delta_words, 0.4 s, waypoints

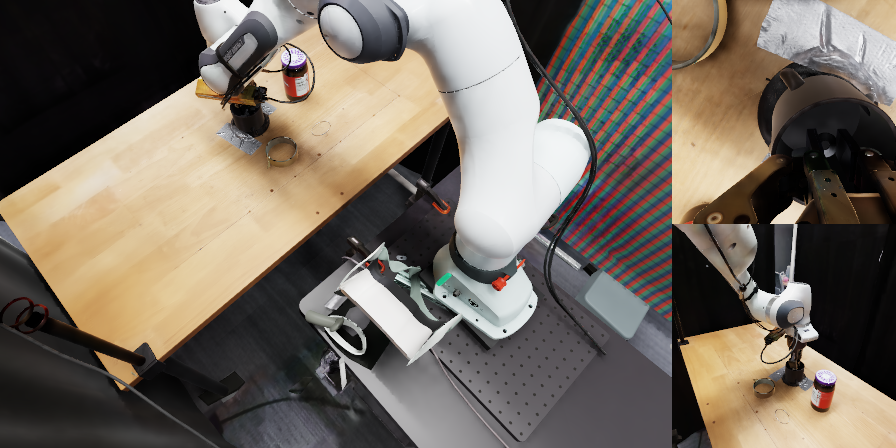R -240 868 786, 1 100 6, -98 0 19, 18. Camera 913, -1 89 46, 100 1 0

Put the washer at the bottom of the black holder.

R right 0 open 15
